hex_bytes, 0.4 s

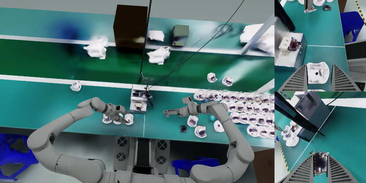R 262 1217 437, -73 67 14, 62 58 53, 32. L -51 1194 381, 58 81 0, -1 1 -100, 62. Camera 1306, 2 89 45, 100 -2 0

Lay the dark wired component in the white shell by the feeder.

7C25928BEA45976A73D009A985883B801B557F97A1
